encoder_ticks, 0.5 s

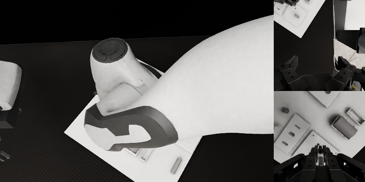R joints 12 23 21 -127 -15 148 84, 460 52 78, 0 0 -100, -100 -9 0, 12. L joints 0 -42 0 -153 -1 111 45, 327 246 322, 0 -1 -100, -100 0 0, 85. Camera 156 5 771, 50 -1 -87, -2 -100 0
2184,2306,2284,603,1878,3730,2999,12,2047,1575,2048,305,2038,3316,2558,85

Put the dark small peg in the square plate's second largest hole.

2184,2332,2284,623,1867,3732,3003,0,2047,1575,2048,305,2038,3316,2558,85
